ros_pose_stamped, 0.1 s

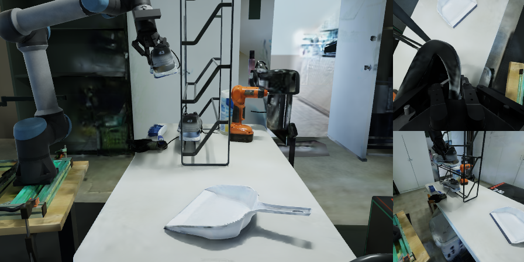R 486 -104 380, 17 -35 -92, -98 -19 -11, 11. Camera 462 -1319 447, 14 95 -27, 99 -15 0
pose: {position: {x: 0.4855, y: -0.1038, z: 0.3804}, orientation: {x: 0.751, y: -0.630, z: 0.181, w: 0.081}}
gripper: {position: 0.0108}

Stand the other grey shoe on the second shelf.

pose: {position: {x: 0.5026, y: -0.0493, z: 0.3402}, orientation: {x: 0.690, y: -0.688, z: 0.205, w: 0.091}}
gripper: {position: 0.0000}
